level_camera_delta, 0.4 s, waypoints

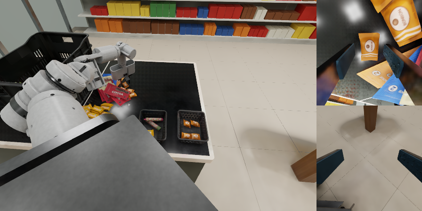R 658 775 -64, 56 68 47, 64 0 -76, 94. L -242 683 886, -9 97 22, -82 5 -57, 48. Base. Head 52 46. Camera 711, 0 72 69, 100 0 0

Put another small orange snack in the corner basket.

R500499501500500500500 L500512504500500500452 B500500500 E499500
